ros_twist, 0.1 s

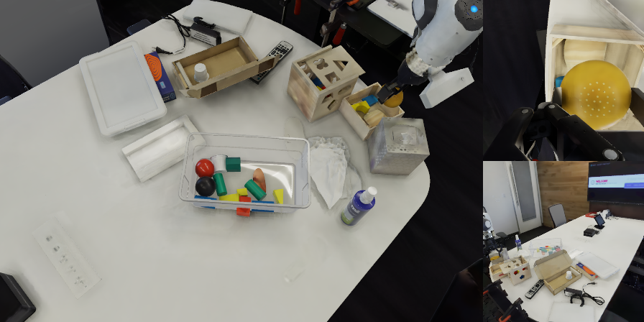R 331 413 142, -10 -15 -98, 98 -19 -7, 70. Camera 1058 588 941, -31 -34 -89, -74 67 0

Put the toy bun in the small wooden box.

twist: {linear: {x: 0.011, y: -0.007, z: -0.148}, angular: {x: -0.02, y: 0.01, z: -0.05}}
gripper: {position: 0.030}
